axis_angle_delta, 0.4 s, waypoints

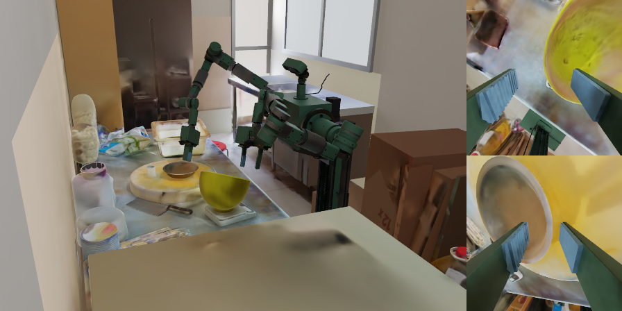R 492 -236 116, 27 36 -89, -54 -71 -45, 38. L 348 240 238, 29 31 -91, 55 -83 -11, 65. Camera 945 1677 843, -32 -88 -34, -94 34 0

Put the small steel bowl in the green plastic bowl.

right position: 0.8 1.4 -3.5; rotation: -0.19 0.07 0.98 0.5; gripper: 2.9
left position: -4.8 -2.1 8.0; rotation: 0.83 -0.53 -0.16 0.4; gripper: 8.6
